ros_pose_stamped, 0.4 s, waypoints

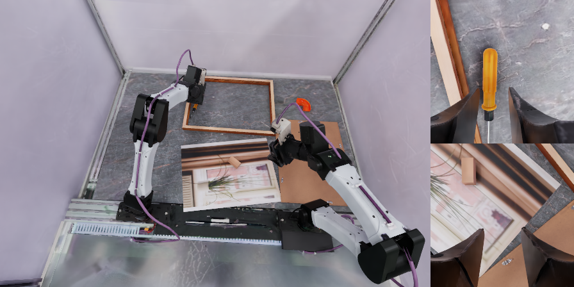R 217 -168 161, 48 57 -66, 76 -65 0, 43. L 542 152 37, 60 -11 -79, -18 -98 0, 33. Camera -166 33 910, 48 2 -88, 6 -100 1
right_pose: {position: {x: 0.2174, y: -0.1676, z: 0.1605}, orientation: {x: -0.828, y: -0.383, z: -0.371, w: 0.174}}
right_gripper: {position: 0.0427}
left_pose: {position: {x: 0.5416, y: 0.1517, z: 0.0373}, orientation: {x: 0.942, y: -0.087, z: 0.323, w: 0.031}}
left_gripper: {position: 0.0325}

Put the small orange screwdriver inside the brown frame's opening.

right_pose: {position: {x: 0.2184, y: -0.1674, z: 0.1609}, orientation: {x: -0.826, y: -0.384, z: -0.375, w: 0.172}}
left_pose: {position: {x: 0.5445, y: 0.1542, z: 0.0249}, orientation: {x: 0.942, y: -0.067, z: 0.328, w: 0.024}}
left_gripper: {position: 0.0315}
